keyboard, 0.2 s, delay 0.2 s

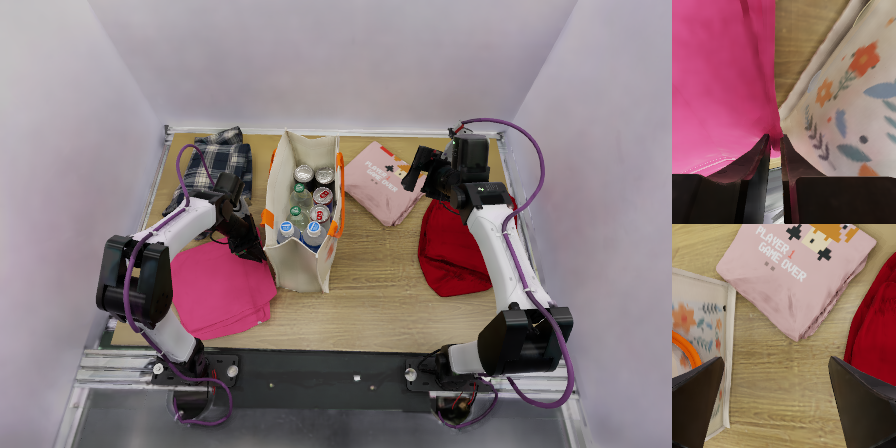R 208 724 496, -19 65 74, 94 34 -5, 84. L -196 896 382, 36 93 3, 88 -35 32, 9. Camera 957, 0 88 47, 100 0 0

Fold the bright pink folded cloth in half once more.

L> d1 f2 x9
